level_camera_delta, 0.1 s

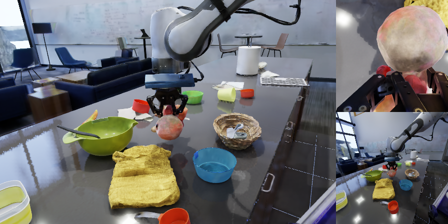R -10 301 672, 0 100 0, -100 0 1, 32. Camera 399, -1 37 93, 100 4 0

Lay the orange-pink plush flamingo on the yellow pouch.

R492483478503502499468
